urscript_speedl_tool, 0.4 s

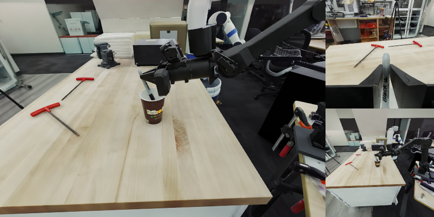R -59 168 428, -96 20 18, 18 0 98, 8. Camera 334, -1 56 83, 100 1 0

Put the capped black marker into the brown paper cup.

speedl(in_tool([-0.024, 0.000, 0.003, 0.00, 0.00, 0.00]), a=5)
rq_move(255)
